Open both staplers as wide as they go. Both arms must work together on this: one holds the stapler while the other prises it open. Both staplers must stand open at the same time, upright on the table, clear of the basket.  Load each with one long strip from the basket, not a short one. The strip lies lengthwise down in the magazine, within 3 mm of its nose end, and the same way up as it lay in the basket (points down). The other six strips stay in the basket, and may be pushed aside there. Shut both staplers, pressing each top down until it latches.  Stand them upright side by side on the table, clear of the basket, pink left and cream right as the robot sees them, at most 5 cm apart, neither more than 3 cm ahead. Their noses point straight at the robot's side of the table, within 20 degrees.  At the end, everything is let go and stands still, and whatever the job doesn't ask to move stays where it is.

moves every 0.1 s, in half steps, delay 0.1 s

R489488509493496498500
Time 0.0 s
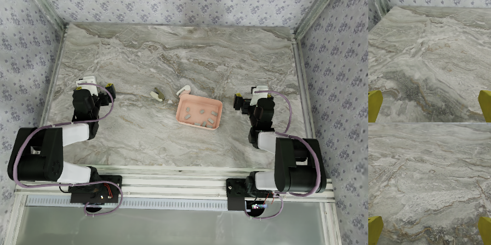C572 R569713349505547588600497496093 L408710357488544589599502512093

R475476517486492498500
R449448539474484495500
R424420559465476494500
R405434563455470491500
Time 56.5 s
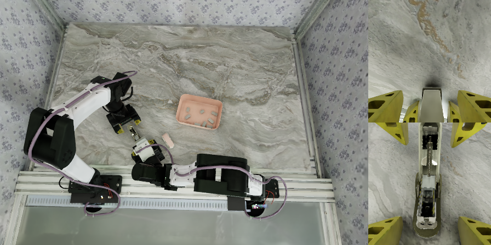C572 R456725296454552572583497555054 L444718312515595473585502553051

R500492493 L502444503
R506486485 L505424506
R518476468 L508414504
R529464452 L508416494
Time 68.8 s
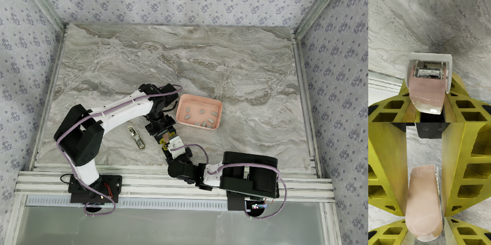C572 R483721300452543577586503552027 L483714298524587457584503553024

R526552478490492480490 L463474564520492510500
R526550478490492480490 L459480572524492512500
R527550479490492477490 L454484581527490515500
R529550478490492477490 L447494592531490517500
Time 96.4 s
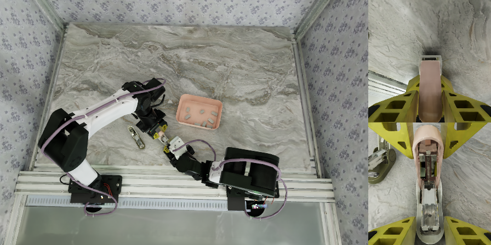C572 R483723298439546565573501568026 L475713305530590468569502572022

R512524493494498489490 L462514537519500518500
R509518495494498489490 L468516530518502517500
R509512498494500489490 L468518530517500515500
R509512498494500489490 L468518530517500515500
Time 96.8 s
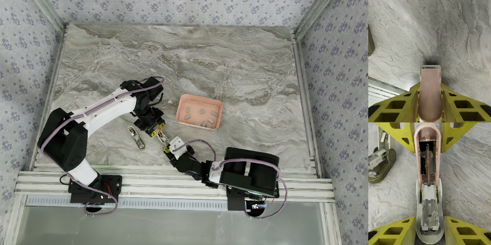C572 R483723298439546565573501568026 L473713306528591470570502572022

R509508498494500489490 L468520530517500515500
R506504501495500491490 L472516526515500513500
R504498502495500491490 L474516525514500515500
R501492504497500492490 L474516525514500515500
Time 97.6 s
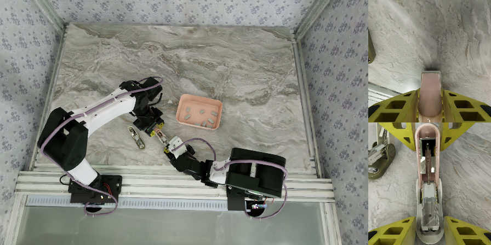C572 R484724297441550563573499569026 L472715307527592471570502572022

R498492504 L475512527514500515500
R498492504 L476510524514500515500
R497492502 L476510524513500513500
R497492502 L477508520510500513500
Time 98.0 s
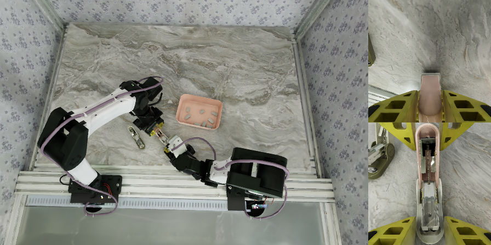C572 R484724297441551563573499569026 L471716309524594475570501571022

R496492501 L487504513506500508500
R496492501 L495502504
R496492501 L495502504
R496492501 L497502502
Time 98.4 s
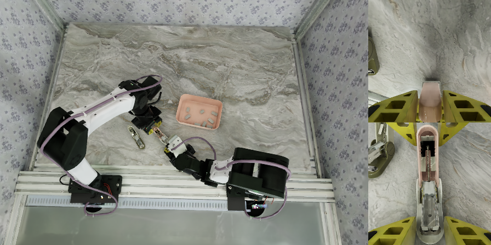C572 R484724297441551563572498569026 L470716310522595476570501572022

R497492502 L497502502
R497492502 L497502502
R497494502
R496494501
R496494501 L500500503501500502530
R497494502 L500500503501500502530
R497494502 L511496494496500495517
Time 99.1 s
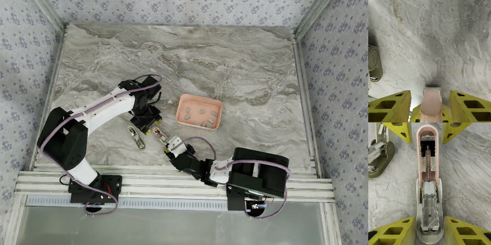C572 R484724297441551563572498569026 L466717312516597481569503572051

R497494502 L523494484491500489500
R497494502 L525494483490500487500
R497494502 L523494484491500489500
R497494502500502503529 L522494486491500489500
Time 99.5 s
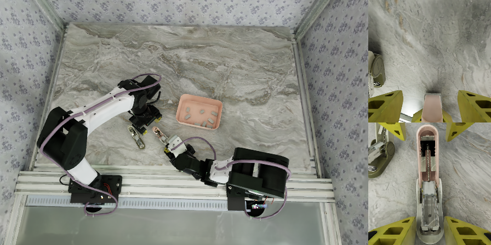C572 R484724297441552563572498569026 L466717312516597481569503572052

R498494501500502503529 L519494488493500490500
R497494502501502504524 L515494491495500491500
R490486503502500509500 L512496493498500494500
R490486503502500509500 L506498495
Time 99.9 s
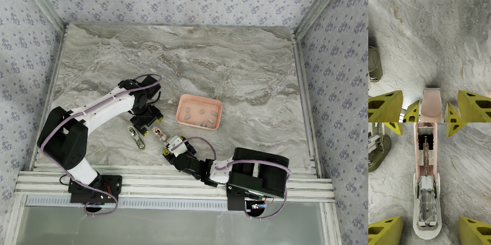C572 R485725297443554563572496569054 L468717311520595478569502572052

R491486502502500509500 L503498498
R490486500502500509500 L500486500
R491486502502500509500 L498476501
R496480495500500507500 L500452500
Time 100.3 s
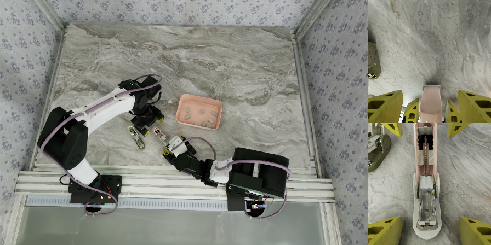C572 R485725297443553563572497569054 L469716311521595478570501572052

R506476488500500507500 L499430496
R521466471500500507500 L499420488
R534458459 L497418480
R540458454500504500500 L511440484500524503500
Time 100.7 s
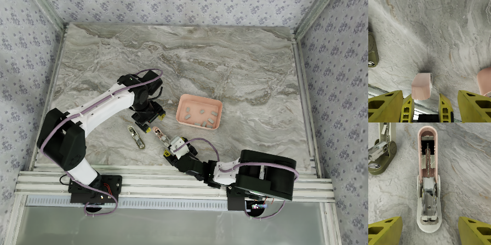C572 R487721295440551562571499570054 L471709313522595479570499571052

R543462457499510496500 L525462493504550505500
R546472432492518486500 L536488505508574504493
R552482404487526480500 L536518510509590508493
R562480404486534478500 L529530515511596511491
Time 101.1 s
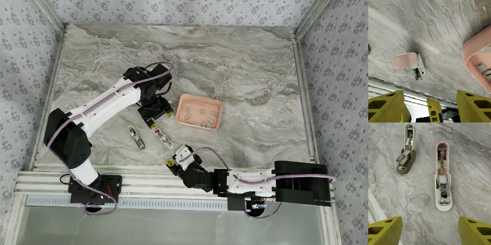C572 R490713279438552559570503572054 L481702314519595477587494550046

R577472423491542479500 L529528521515600509495
R589482482499544483500 L528522524516602508493
R591490526509538485500 L527522525516604508495
R571492546513530490500 L526524528517604509493
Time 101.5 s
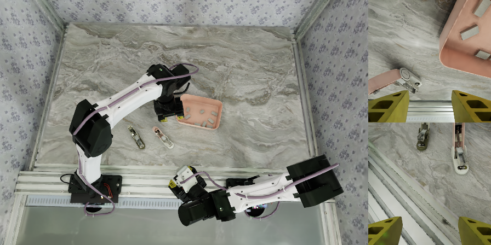C572 R496710267448560561577503564054 L490706318510597478599491504037

R545490536511520494500 L526526528517604509495
R534494527510512493500 L526526528519604511493
R527496522510510493500 L526526528517606512500
R523494520511508494500 L524524527517600512495
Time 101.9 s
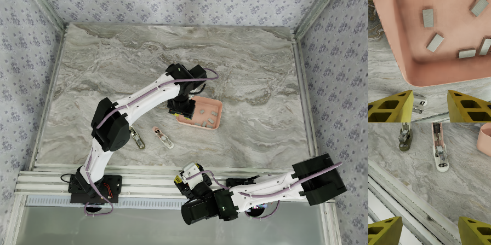C572 R499709269451559563580503560054 L498709322503599484592491462030

R522496519511508494500 L519524528515594513500
R518496517509506495500 L504520522513574513500
R514496512506504495500 L496516518510558513500
R508498507 L484510512505538514500
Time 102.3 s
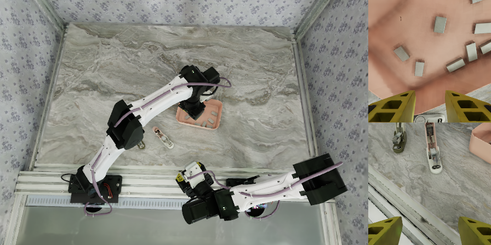C572 R501709271453558567582500558054 L506712326499600491569495428027

R504500502 L483508511504524512500
L480508507504516512500
L481510505503510510500
L481510505503508510500
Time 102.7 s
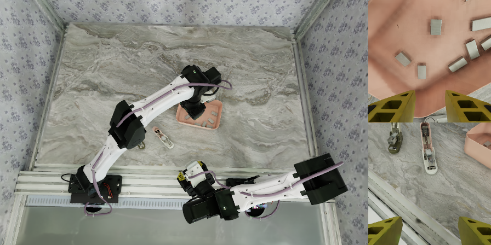C572 R502709271455558568582498557054 L506712327498600493561496421027

L481510505503506510500
L482510503500506510500
L486510501499504508500
L490508500499502506500
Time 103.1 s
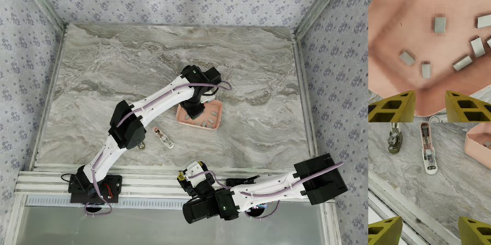C572 R502709271455558568582498557054 L504713328495600494559499419027

L496504501
hold
hold
hold
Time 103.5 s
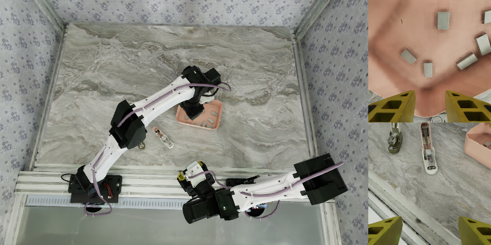C572 R502709271455558568582498557054 L504713328493600494558500419027

L498520501
L500536503
L505534506
L518526517505498491500
L521524521507500490500
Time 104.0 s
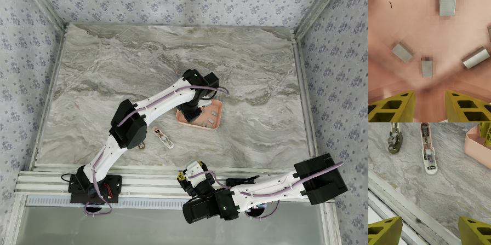C572 R502709271455558568582498557054 L501719326488599491558500419027

L519528518507500490500
L518526517505500491500
L517520515505500491500
L518514517505498491500
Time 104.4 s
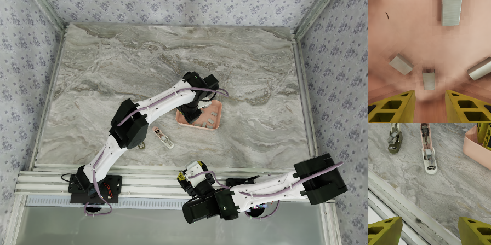C572 R502709272455558568582498557054 L501722326489599492558500418027

L515518513507498492500
L513520513507498492500
L511522511507498492500
L514510512505498491500
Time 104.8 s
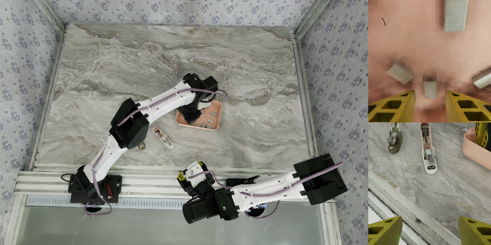C572 R502709272455558568582498557054 L501726326488599491558500418027

L518500514507498490500
L517498515507498490500
L517498515507498490500
L518498514507498490500
L518498514507498490500
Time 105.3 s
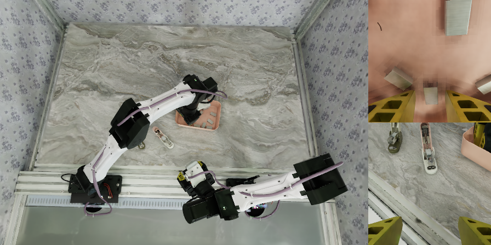C572 R502709272455558568582498557054 L501726326488599491558500418027

L517498515505498491500
L514498512505498491500
L514498512504498492500
L514498512505498494500
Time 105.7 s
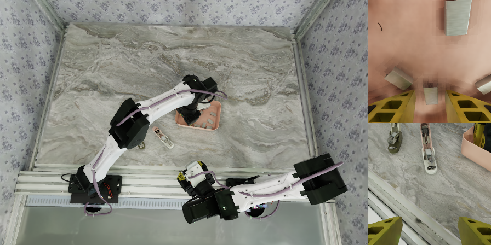C572 R502709272455558568582498557054 L501726326489599492558500418027

L511498511504498495500
L509498508
L504498505
hold
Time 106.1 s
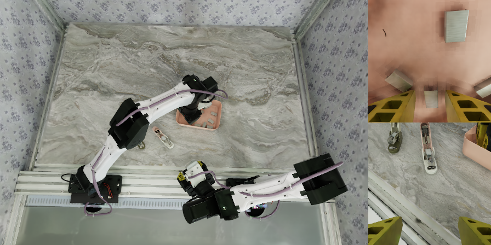C572 R502709272455558568582498557054 L503726327492600495558500418027

hold
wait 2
L499498498498492501500
L500496497500486500500
L499496496498486501500
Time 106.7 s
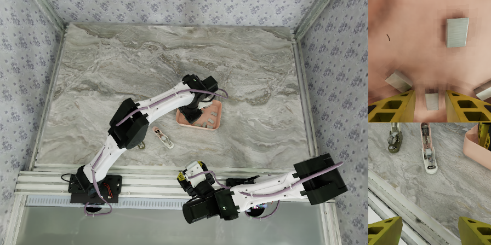C572 R502709271455558568582498557054 L503726328493600495560500420027

L498498494497492502500
L497498492497496502500
L497498492
L494500492
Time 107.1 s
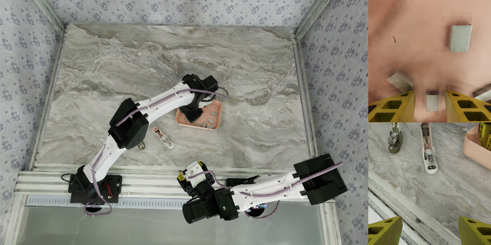C572 R502709271455558568582498557054 L504726328494600496562501422027

L494500492
L494500492
L494500492
L494500492
L493500490
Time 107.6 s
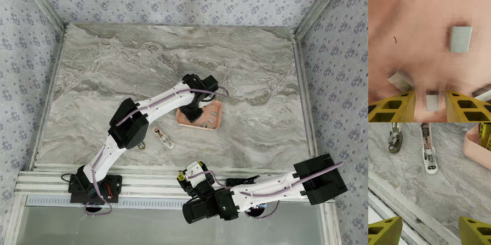C572 R502709271455558568582498557054 L504725328494600496563501422027

L494502492
L495502494
L498502494
L499502496
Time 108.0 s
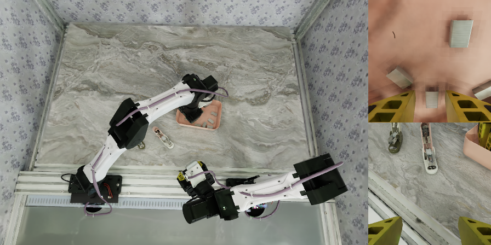C572 R502709271455558568582498557054 L503725328493600495563500422027

hold
hold
hold
L499502498500500500480
L500502500500500500480
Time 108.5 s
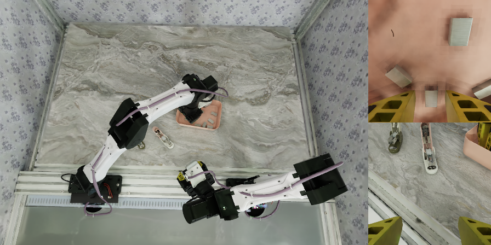C572 R502709271455558568582498557054 L503725327493600494563500422015

L499502498500500500491
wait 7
L500488500
L502476499
L501442502502500499490
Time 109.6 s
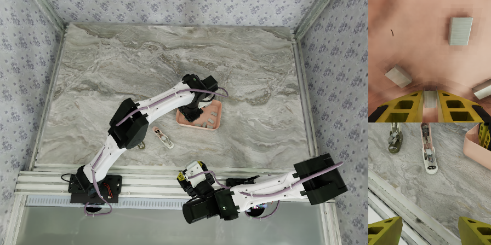C572 R502709271455558568582498557054 L503725327493600494563500422011

L501408502505500496490
L502372503510498490490
L497352500513498485490
L464360482513470485490
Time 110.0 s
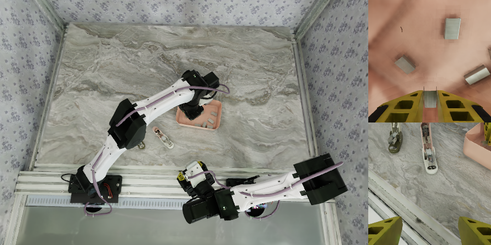C572 R502709271455558568582498557054 L503718328493600495563500422011

L437370470514444482490
R507494520494496492500 L409404457511420484490
R518488539488494484500 L412438464511406481490
R536476576474486470492 L418466470513396480490
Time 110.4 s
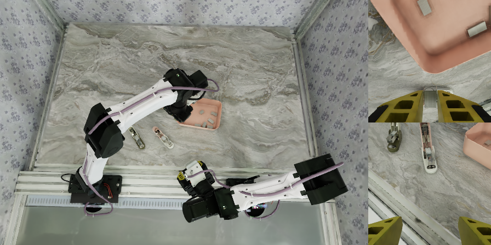C572 R503708275457561567583498555054 L487703317495600495584501445011

R549472596465474454492 L424480470514394479490
R556482606456462443490 L424482467513392477490
R556498593450446435494 L426482466514392476490
R552520581444438434491 L425486465514392476490
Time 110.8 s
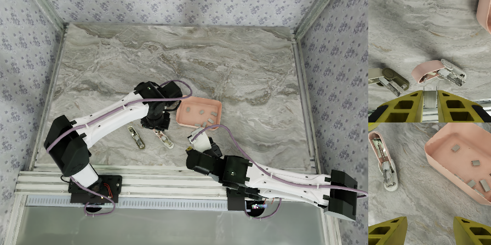C572 R512701296472576558585493551043 L471705307498600494599502487011

R549528576438434436494 L424494460513392477490
R550538575436436440492 L437510470511406479490
R554536580438442446494 L449524483511420479490
R553536572443448453492 L480538510512446483490
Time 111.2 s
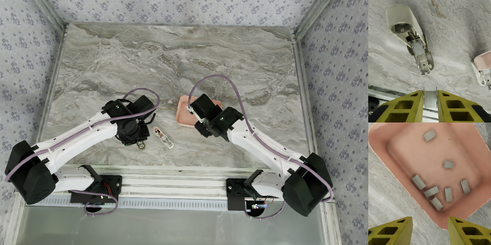C572 R522705319497596526569483571031 L453709295504600496591498541011

R554542564447454455495 L499546528513468485490
R547536535455464464500 L519524538515486486490
R539526515464472472500 L524506537515494486490
R529512492475480481500 L523492533513496487490
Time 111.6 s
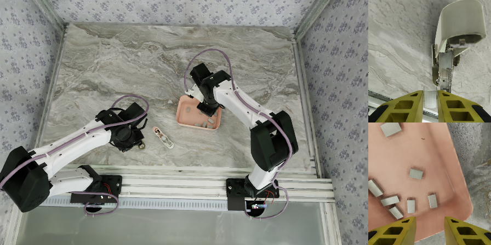C572 R527711332511599507554488583027 L451716295507600498585495552011

R523506484482486486500 L518490527511498491490
R519506478487492490500 L514490522510498493490
R515506481490494493500 L513490520508498494490
R513508485491496495500 L511490517508498494490
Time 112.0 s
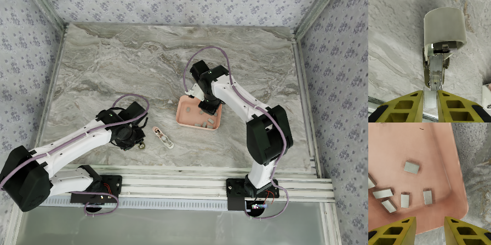C572 R529711332514599504550489586027 L452716297509600499585493552011

R513508485491496495500 L508490514506498495490
R512508486491498495500 L506492511505500496490
R510506490492500496500 L505492509
R507504492 L503492508
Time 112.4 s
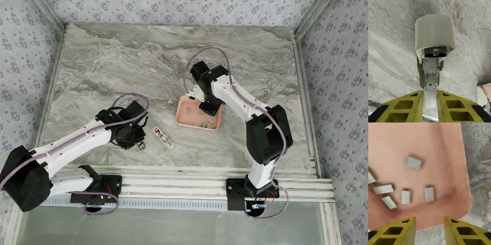C572 R530711331516599501548491587027 L453716298510599501584491553011

R503502498 L504492505
L504492505
L504492505
L502494503
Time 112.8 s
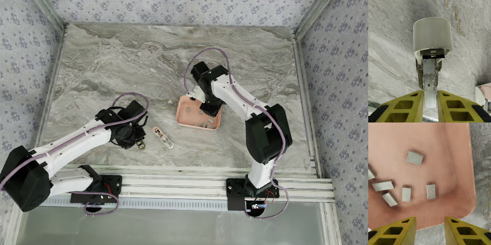C572 R531712330517599500548492587027 L453716299511599502584490553011

hold
hold
hold
hold
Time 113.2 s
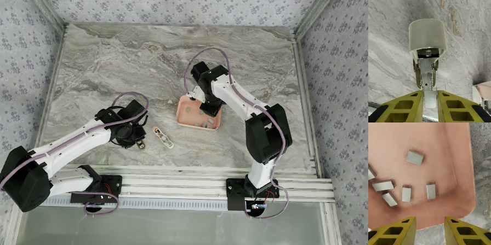C572 R531712330517599500548492587027 L454715299511599502584489553011

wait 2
L499508498
L499514498501498502490
L497518500
L498520497
L495524494
L493528490
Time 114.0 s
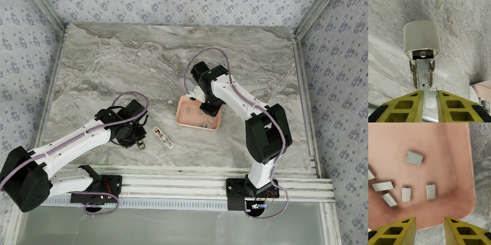C572 R530712330517599500548492587027 L454715300513599504584487553011

L491528489495498504490
L491528489495498504490
L493524490495498504490
L491524489495498504490
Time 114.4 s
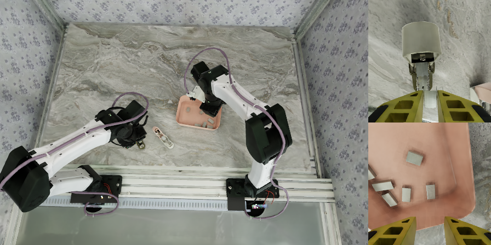C572 R530712330517599500548492587027 L454716300513599504584487553011

L491522489495498504490
L491522489494498505490
L493518490495498504490
L495512494
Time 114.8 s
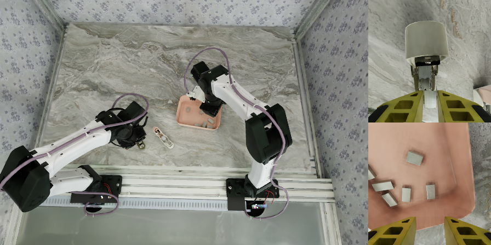C572 R530712330517599500548492587027 L454718299512599503584488553011

L496510495
L499504498
hold
hold
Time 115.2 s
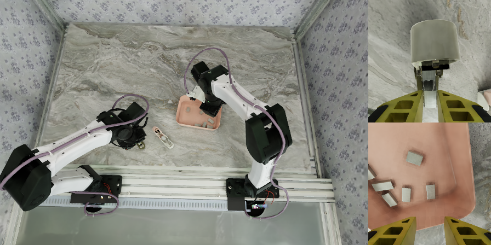C572 R530712330517599500548492587027 L453719299511599502584489553011

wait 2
L499500496
L497500492
L497500492
L498498494
L500496497
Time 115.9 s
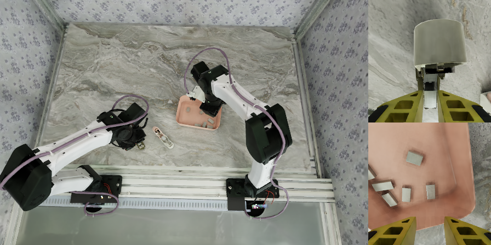C572 R530712330517599500548492587026 L453719298511599502583490554011

L500494497
L500494497
L500494497
L500494497
L500494497
L500496500
L500496500
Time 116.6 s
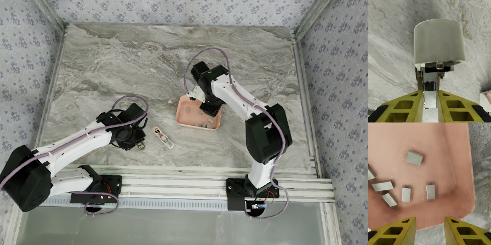C572 R530712330517599500548492587026 L453719298512599503583489554011

L500498497
hold
L499498498498500501517
L499500498498500501517
L499500498498500501514
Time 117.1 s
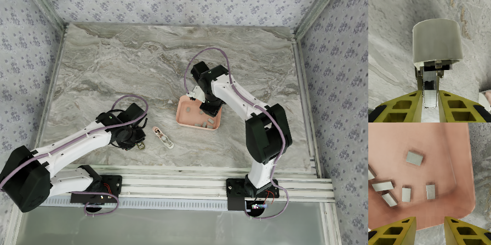C572 R530712330517599500548492587026 L453719298512599503583488554026

hold
hold
hold
hold
hold
